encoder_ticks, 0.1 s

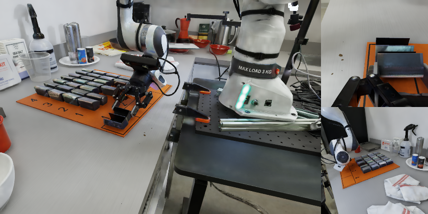R joints 15 40 -23 -141 91 105 0, 359 134 27, 6 88 -47, 100 -7 1, 65. Camera 94 594 350, 25 -83 -50, -95 -32 5
2218,2507,1792,441,3088,3245,2053,65

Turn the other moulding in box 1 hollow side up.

2210,2526,1799,449,3096,3232,2044,88
